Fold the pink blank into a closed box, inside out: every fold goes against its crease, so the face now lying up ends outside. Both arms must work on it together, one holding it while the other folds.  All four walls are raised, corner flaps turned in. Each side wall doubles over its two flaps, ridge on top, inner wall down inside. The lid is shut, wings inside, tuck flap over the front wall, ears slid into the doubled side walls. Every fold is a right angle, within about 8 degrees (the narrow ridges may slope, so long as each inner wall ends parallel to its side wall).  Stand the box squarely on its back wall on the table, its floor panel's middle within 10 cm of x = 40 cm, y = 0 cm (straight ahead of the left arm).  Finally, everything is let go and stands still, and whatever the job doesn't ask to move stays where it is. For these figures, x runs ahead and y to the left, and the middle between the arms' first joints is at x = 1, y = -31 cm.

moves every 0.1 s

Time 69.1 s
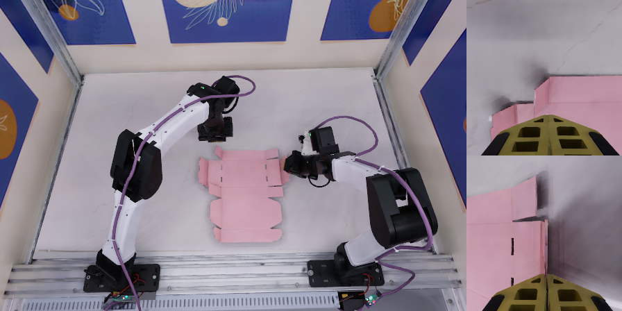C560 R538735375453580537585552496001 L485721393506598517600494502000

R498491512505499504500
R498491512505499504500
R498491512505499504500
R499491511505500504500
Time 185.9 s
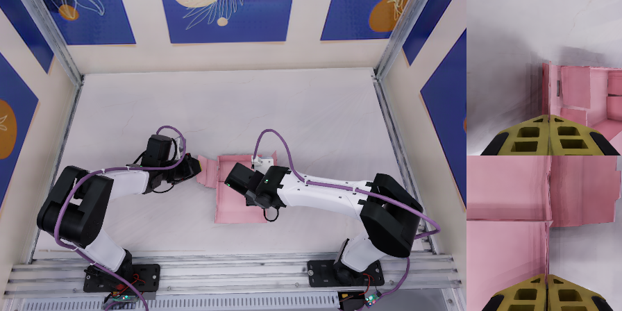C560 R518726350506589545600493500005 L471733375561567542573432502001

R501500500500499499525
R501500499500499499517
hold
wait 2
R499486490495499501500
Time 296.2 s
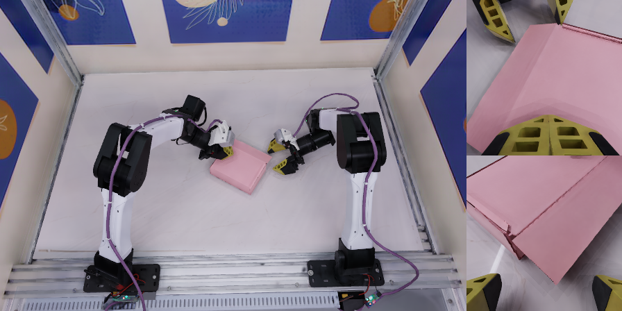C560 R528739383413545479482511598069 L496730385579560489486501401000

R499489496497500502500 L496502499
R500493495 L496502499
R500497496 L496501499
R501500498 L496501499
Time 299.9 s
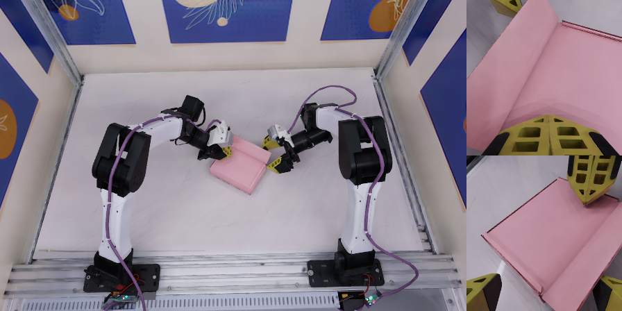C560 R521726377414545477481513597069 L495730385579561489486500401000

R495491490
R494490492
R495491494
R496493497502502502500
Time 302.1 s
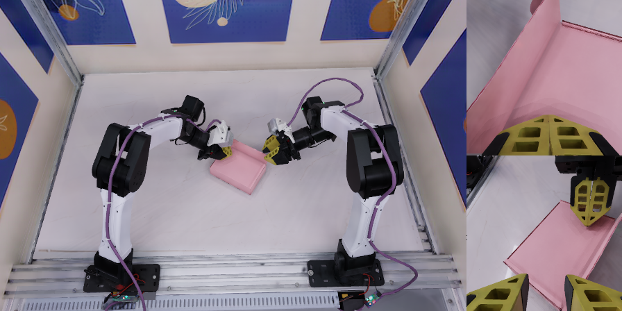C560 R520715374413545483492521598028 L495730385579561489486500401000

R510505509484522485500
R510507513485522484500
R509506515486523484500
R510506514486523484500
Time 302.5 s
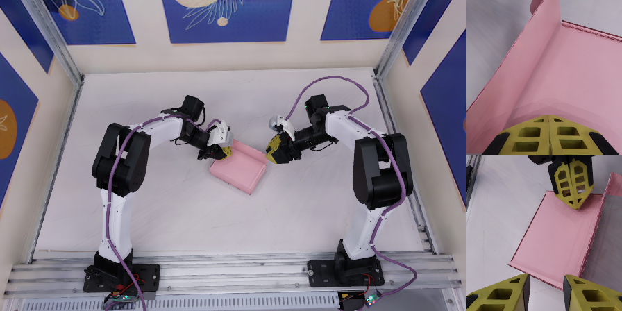C560 R522714375416553492514536592027 L495730385579561489486500401000

R509505513487523484500
R508506513487523483500
R507506512487523483500
R507506512487523483500
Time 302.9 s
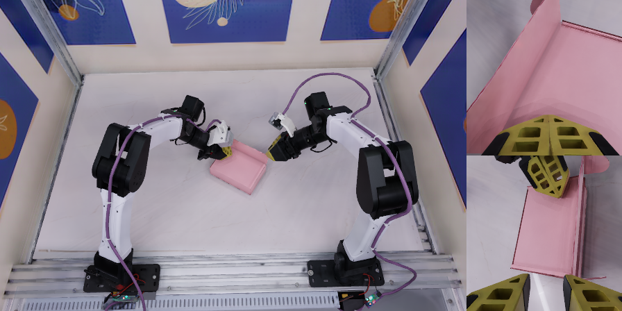C560 R523714376422563499537547580027 L495730385579561489486500401000

R509506513488524483500
R509506514488524483500
R510505515489524483500
R510503516489524483500
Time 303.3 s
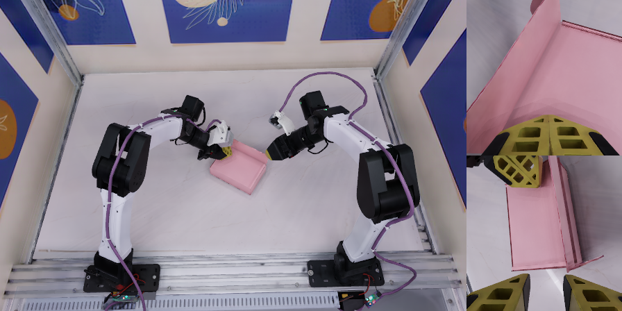C560 R523716376432573502558552563026 L495730385579561489486500401000

R510500517490524483500
R510497517490524483500
R511499515489523483500
R512502512487524483500
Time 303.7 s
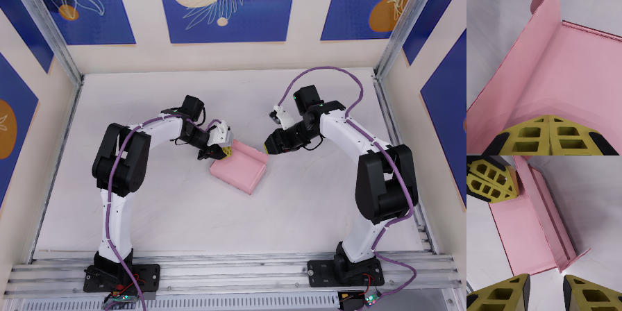C560 R524714379441580507574551544026 L495730385579561489486500401000

R512505511486524482500
R512509510485524481500
R512514509483524481500
R513516508483524481500
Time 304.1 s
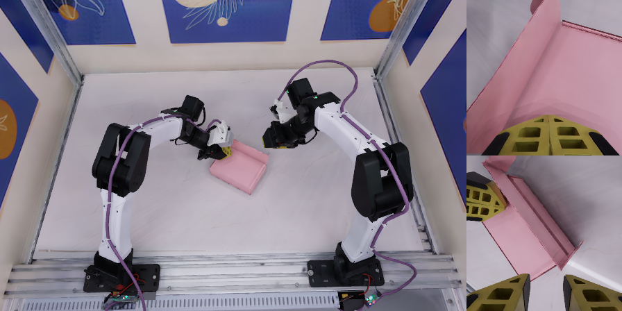C560 R524713381451587506586546521026 L495730385579561489486500401000

R514517507483524480500
R514515507483523480500
R514514507483523480500
R515515506483523480500
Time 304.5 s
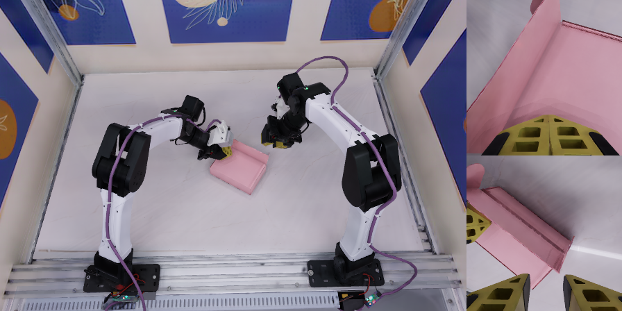C560 R524714383462593501593538496026 L495730385579561489486500401000

R516516503483523479500
R516516501483523479500
R515515501483523479500
R516515501482522479500
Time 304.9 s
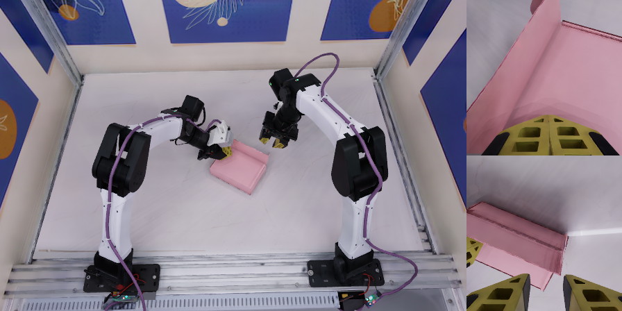C560 R523715385472596494592525472026 L495730385579561489486500401000

R517514500482522479500
R518515498481522478500
R517514495485516481500
R516513493489509484500
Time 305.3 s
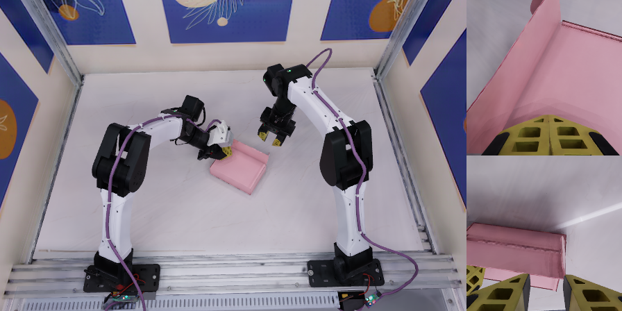C560 R524716387479597485587512452026 L495730385579561489486500401000

R516511491492504487500
R515510494495502489500
R514510498496500490500
R513510499497500490500
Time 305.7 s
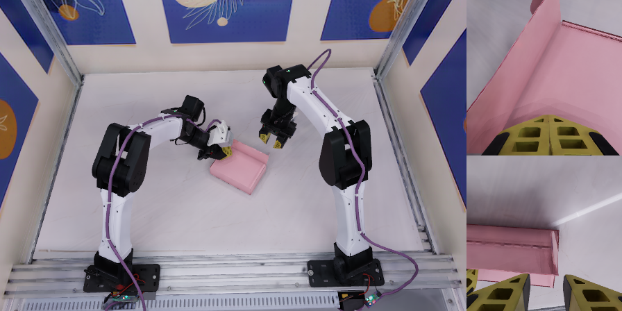C560 R525716385482597482586507449026 L495730385579561489486500401000

R512510499497499491500
R509508499498499493500
R506504499499499496500
R503500500
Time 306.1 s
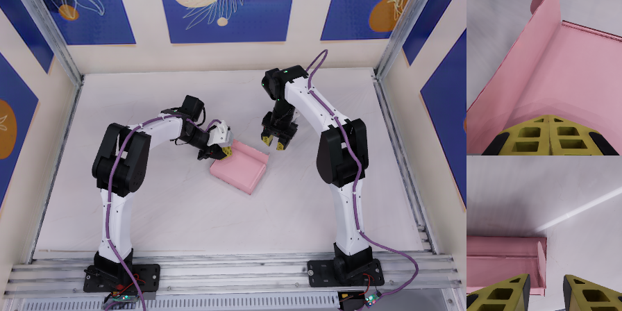C560 R527719385489597480586499450026 L495730385579561489486500401000

hold
hold
R499499501
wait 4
R498506499
R497513498
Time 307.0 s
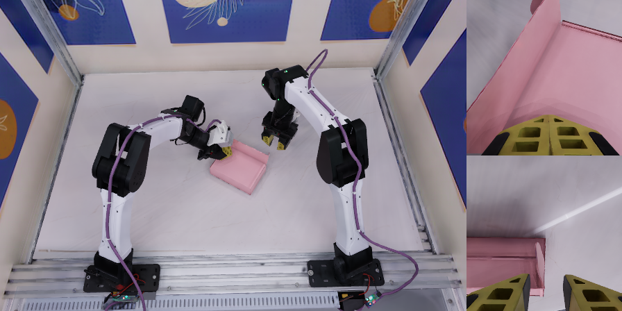C560 R528719384489597480586499450026 L495730385579561489486500401000

R497513498
R496516499
R495515503503500502500
R495516504503501502500
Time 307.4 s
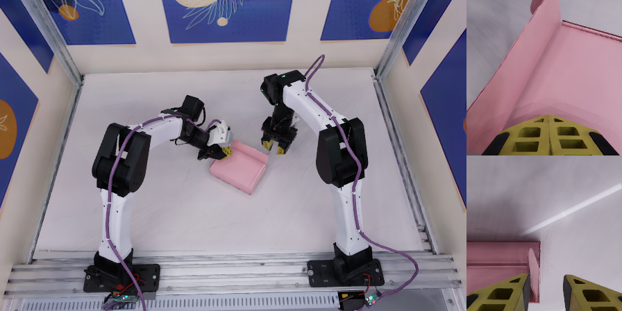C560 R528723382491597477587496450026 L495730385579561489486500401000

R495511504504501502500
R495509505504501502500
R495510504504501502500
R495510504504501502500
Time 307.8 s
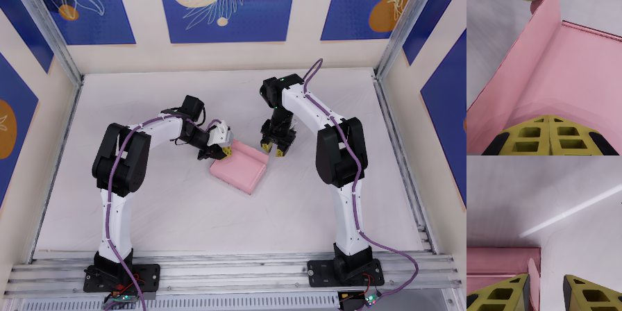C560 R528726382491597477587497451026 L495730385579561489486500401000

R495511503504501502500
R495509504504501502500
R495505504504501502500
R496502505504502502500
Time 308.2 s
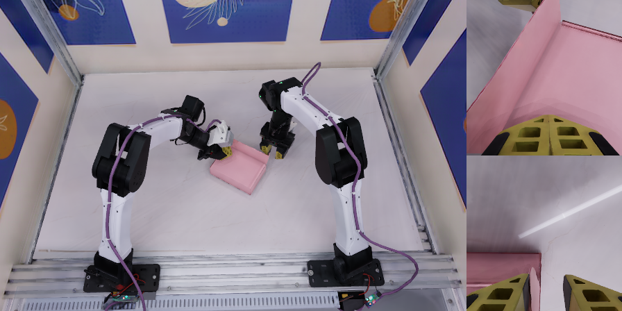C560 R527729382491597477587497451026 L495730385579561489486500401000

R497501505504502502500
R497501504503502502500
R497501504503502502500
R497499503503501502500
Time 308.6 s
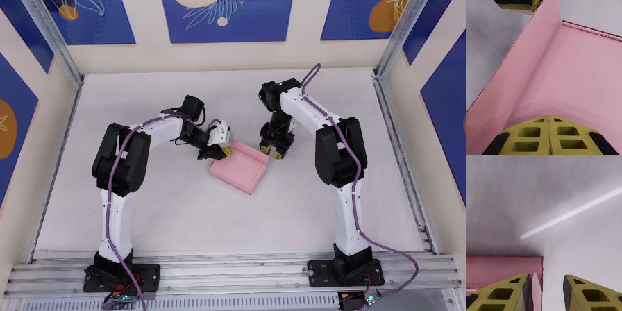C560 R527730382490597478587497450026 L495730385579561489486500401000

R498498503503501502500
R498496502
R499494502
R499493502
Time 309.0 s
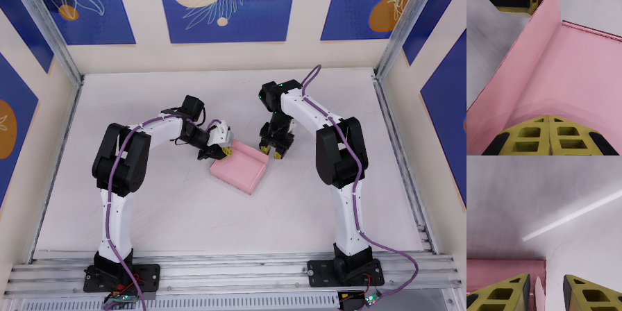C560 R527730383489597480586499450026 L495730385579561489486500401000

R500496500
hold
hold
hold
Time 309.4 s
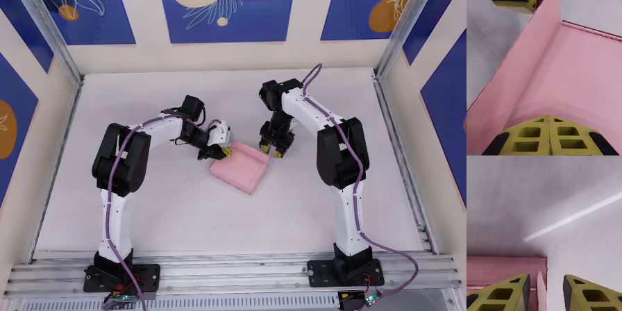C560 R526729383489598481586500450026 L495730385579561489486500401000

R500501499499500500473
R500501499499500500473
R500501499499500500490
hold
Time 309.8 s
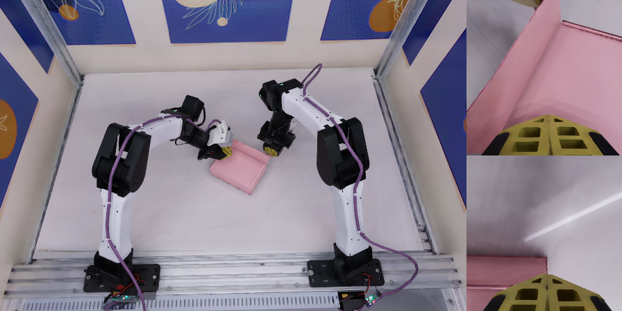C560 R526729383489598481586500449000 L495730385579561489486500401000

hold
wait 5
R500501499499500500522
R500500500499500500522
R500500500499500500516
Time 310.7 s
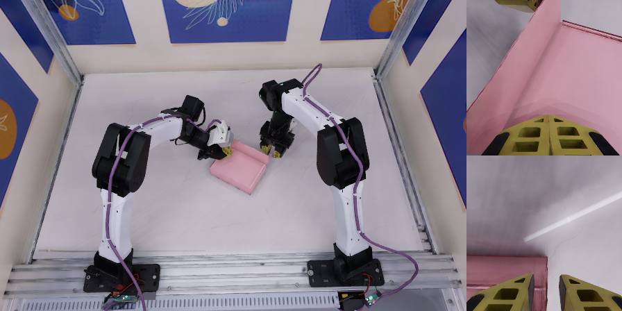C560 R526729383489598481586500449021 L495730385579561489486500401000

hold
R501500500
hold
R502490502
R503480503
R504473504
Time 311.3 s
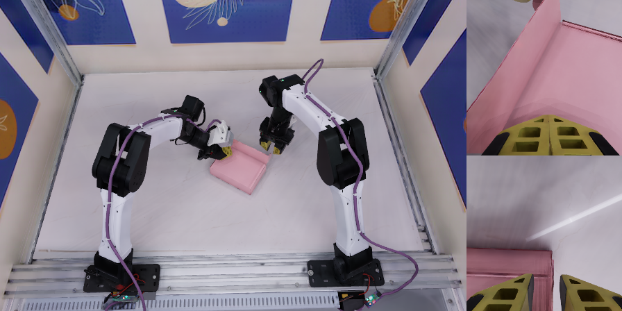C560 R526724385488598484586502449021 L495730385579561489486500401000

R506473501498499498500
R507486496496499497500
R508499494494499497500
R509509493494500497500
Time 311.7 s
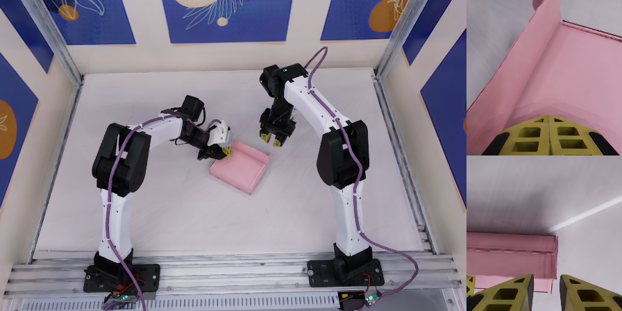C560 R525716386487598485586504450021 L495730385579561489486500401000

R507510496495500497500
R506509498497500498500
R506508499497500498500
R506508500
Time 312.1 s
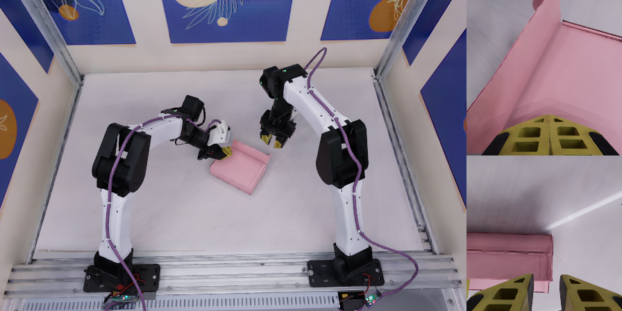C560 R526718385488598482586501450021 L495730385579561489486500401000

R505506500
R503503500
hold
hold
hold
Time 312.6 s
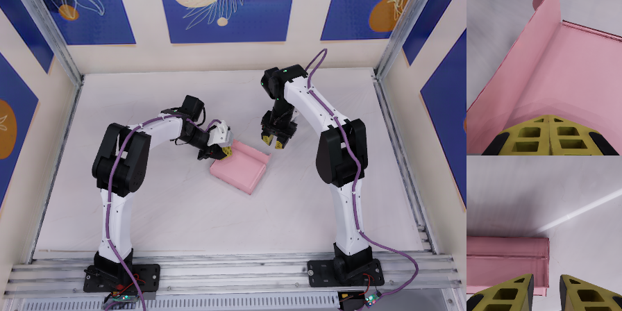C560 R527719385489597481586500450021 L495730385579561489486500401000

R500500499500500500478
R500500499500500500478
R500500499500500500493
hold
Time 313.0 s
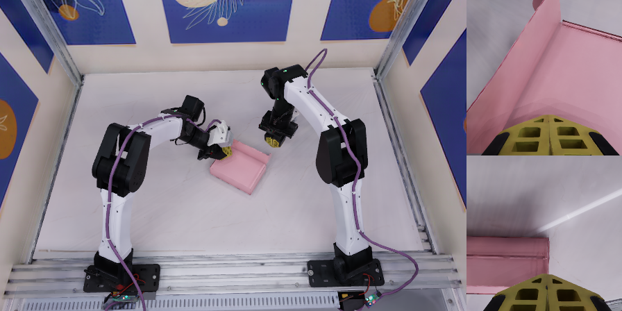C560 R527719385489597481586500450000 L495730385579561489486500401000

hold
hold
R496497495505495501500
R492493492511490503500
R488489492518486505500
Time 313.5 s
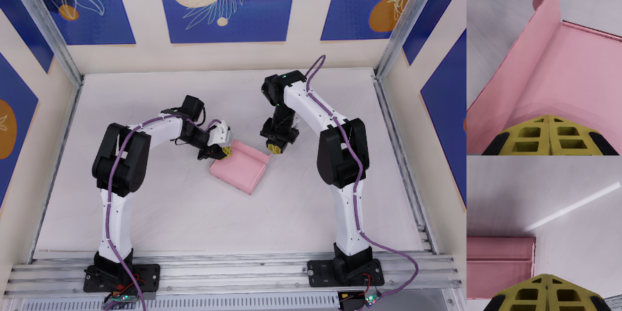C560 R529722380491597476588496453000 L495730385579561489486500401000

R481478500526483508500
R476475506531481510500
R476480509531481510500
R476486509530482510500
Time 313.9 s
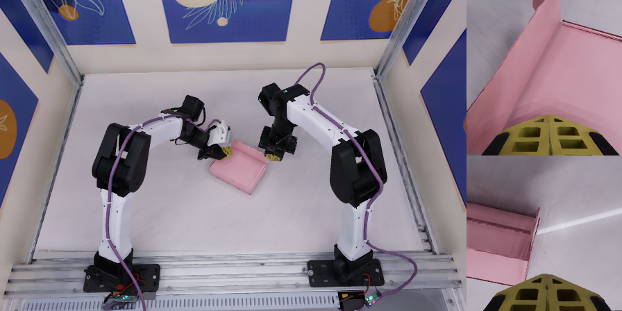C560 R525720373488599490595508469000 L495730385579561489486500401000

R475488511530482510500
R475487513531482510500
R475485515532482511500
R479486519533482511500
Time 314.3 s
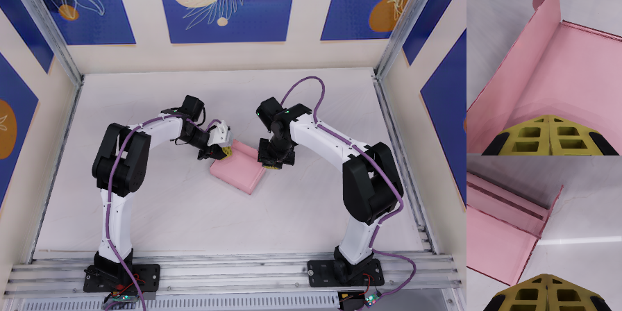C560 R523723368484599504598517488000 L495730385579561489486500401000

R481488523533482512500
R481491526533482512500
R480492528533482512500
R480488530533481513500
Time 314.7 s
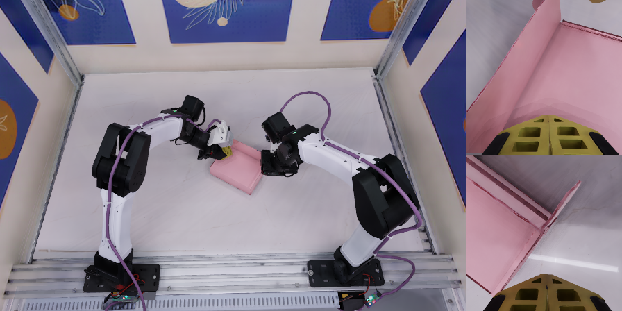C560 R523728367477596516597522508000 L495730385579561489486500401000

R481482531534481513500
R484475537535481514500
R488470541535481515500
R490468543534481516500
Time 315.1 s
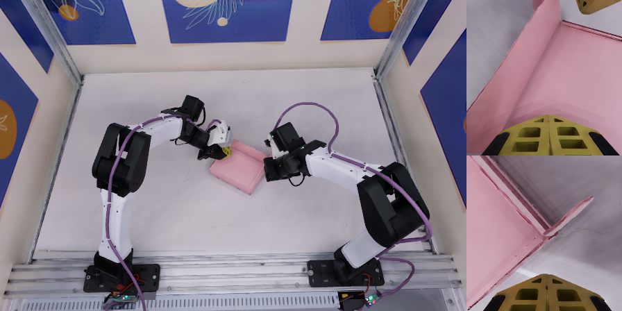C560 R525732369468590528593524528000 L495730385579561489486500401000

R490468542534480515500
R486468537534479515500
R485467535535478515500
R485465534535478515500
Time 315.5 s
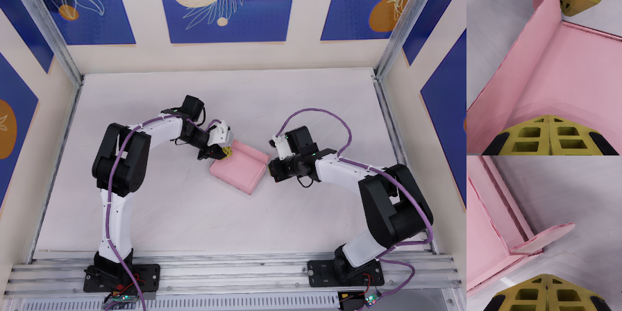C560 R527734373456582536585525547000 L495730385579561489486500401000

R485463534536478515500
R485464534536478515500
R485467531536478514500
R486473529535478513500
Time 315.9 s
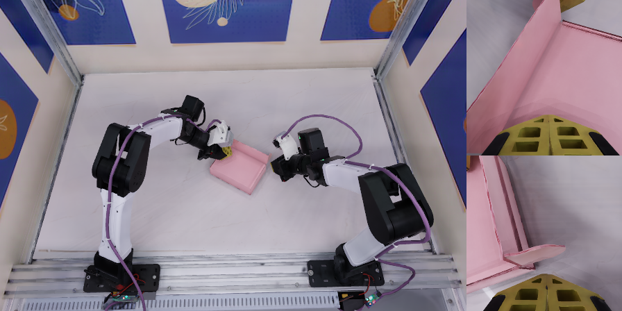C560 R528733378443570542573521565000 L495730385579561489486500401000

R487477526534477513500
R488477524533479512500
R488475522531481511500
R487474520530483510500
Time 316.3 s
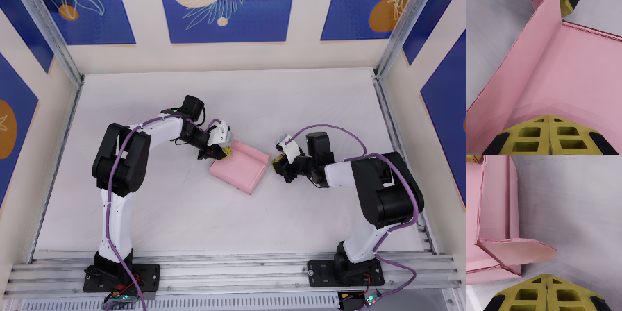C560 R528737380432560542561515578000 L495730385579561489486500401000

R488473519527486509500
R490475516522490508500
R491476515519493507500
R492478514516495506500
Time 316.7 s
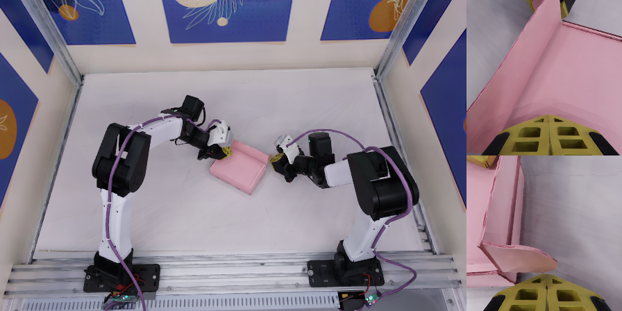C560 R527737382427553543555509583000 L495730385579561489486500401000

R493481513514496506500
R494481512513496505500
R494479511513497505500
R495478511513497505500
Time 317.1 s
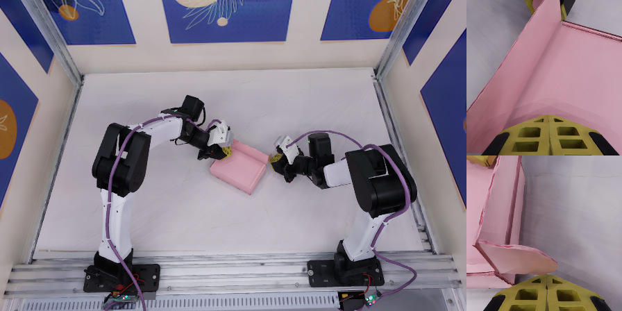C560 R527737382426552542554508584000 L495730385579561489486500401000

R495478511512497505500
R495478512512497505500
R495480511511498504500
R496482511510498503500
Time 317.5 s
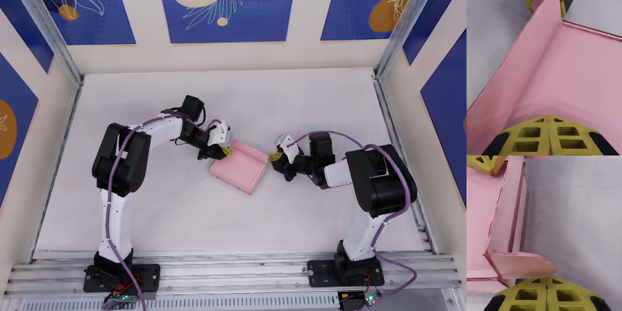C560 R526735383424549543552506585000 L495730385579561489486500401000

R497486509508499502500
R498489508507500502500
R499492506505500501500
R499495504
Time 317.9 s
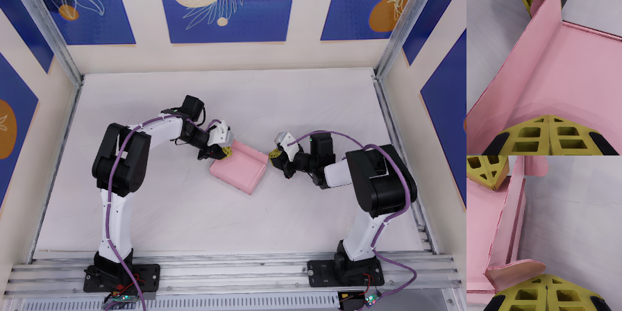C560 R525732385423544545551502586000 L495730385579561489486500401000

R500498502
hold
hold
R509500498
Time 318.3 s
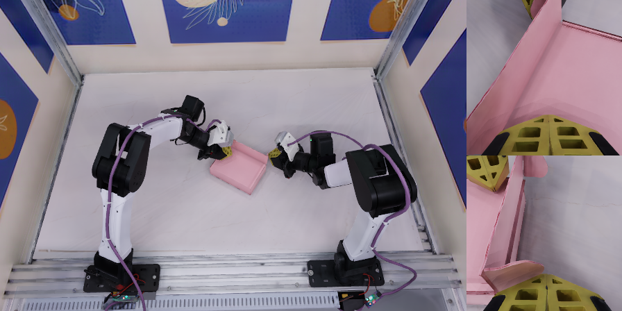C560 R525732385423544546551501586000 L495730385579561489486500401000

R517501494
R524501491
R525503484
R515502483
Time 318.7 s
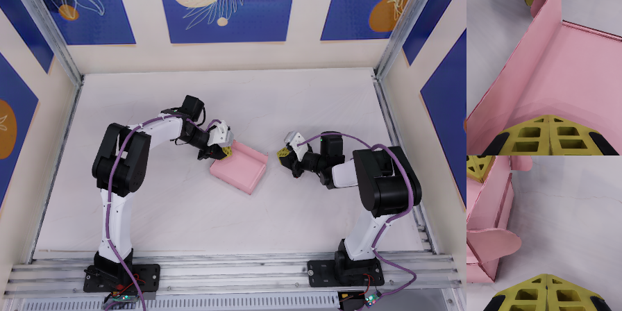C560 R533732385424543549554499584000 L495730385579561489486500401000

R506502484497498500500
R501500487495498500532
R501498488493500499532
R503496490488506498521
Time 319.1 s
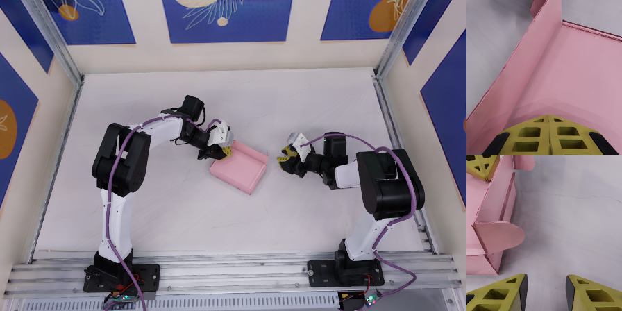C560 R534731384424543548553499585031 L495730385579561489486500401000

R504494493483511497500
R505496495479517495500
R506498497476520494500
R506500496474521494500
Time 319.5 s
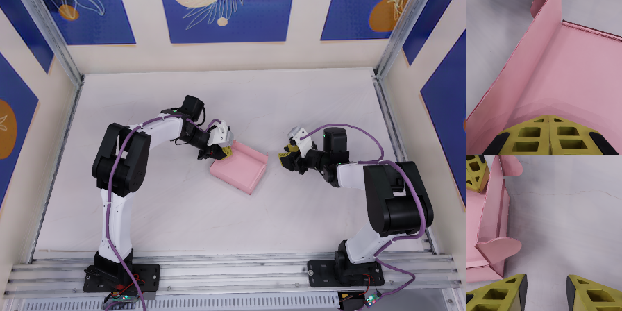C560 R535726384431551551563507577031 L495730385579561489486500401000

R508502496472523494500
R509502495472524493500
R509502494472524493500
R510501493473524493500
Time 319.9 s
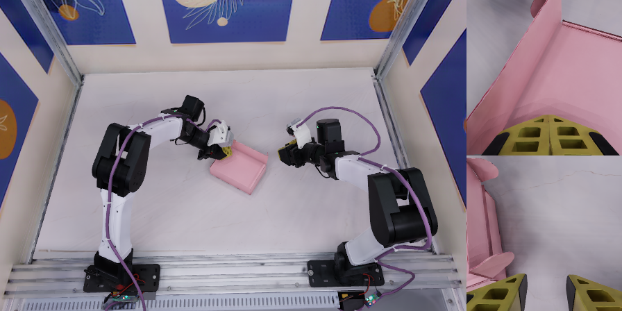C560 R535724386442564551576519562031 L495730385579561489486500401000

R512501492473524492500
R512500490473524492500
R510498489473524492500
R509499487473524492500
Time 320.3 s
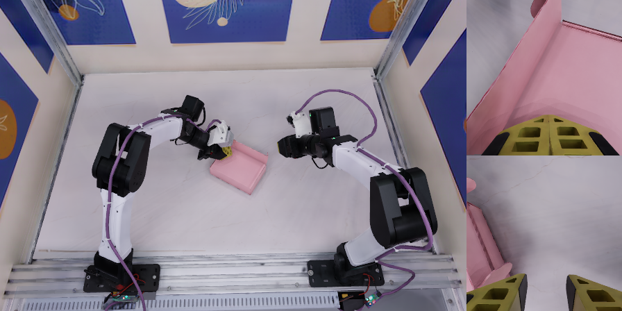C560 R536720388454575548587526542031 L495730385579561489486500401000

R509502486473524491500
R508508484471524490500
R508511482470524490500
R507511481470524490500
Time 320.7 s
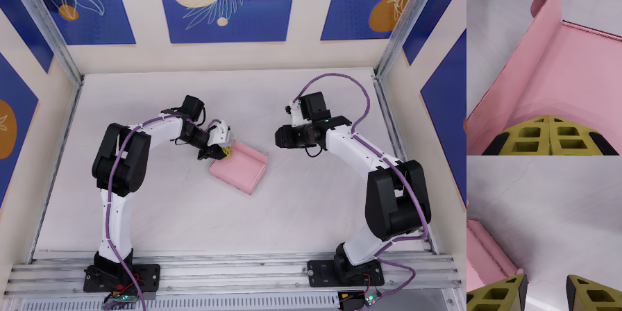C560 R535716389465585540593530519031 L495730385579561489486500401000

R506509480471524489500
R505508479471523489500
R504508478471523489500
R505508476471523488500
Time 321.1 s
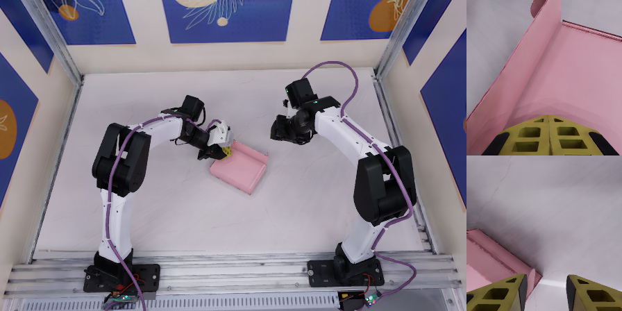C560 R532715390474592528596529495031 L495730385579561489486500401000

R506507475471523488500
R506506474470523487500
R506505473470523487500
R505505472470522486500
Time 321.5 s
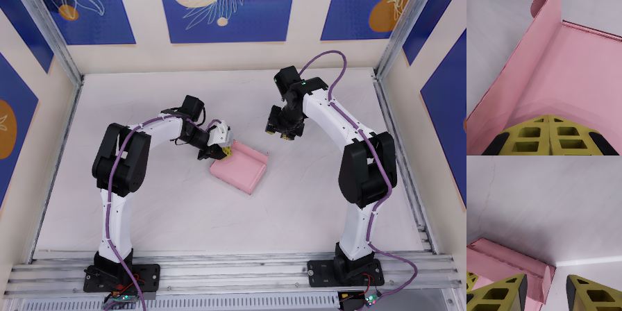C560 R529713392480597514593523471031 L495730385579561489486500401000

R506506468469521486500
R506506467472518486500
R505507466475515487500
R505508465479510488500
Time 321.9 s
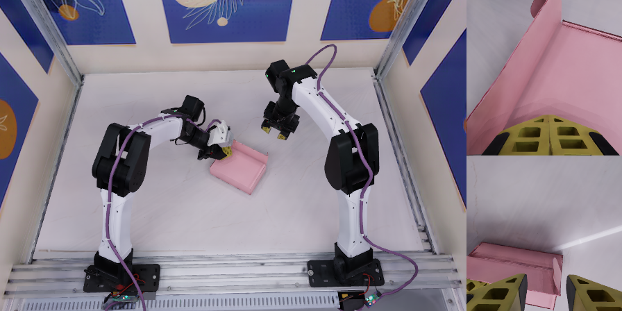C560 R527714392485599500588514454031 L495730385579561489486500401000

R504509467483506490500
R506508470486504491500
R505509473488502491500
R504511474489501491500
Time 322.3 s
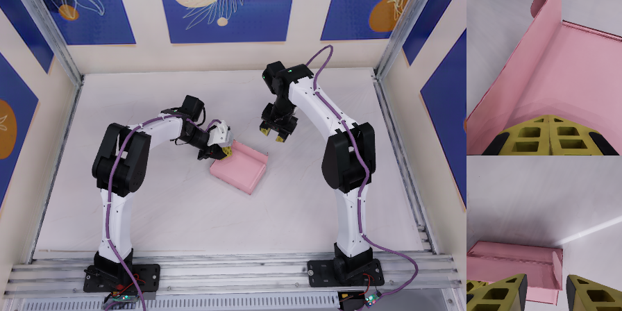C560 R526714390486599497586511450031 L495730385579561489486500401000

R504512474489501491500
R506512475489501491500
R508511476489501491500
R509511477489501492500
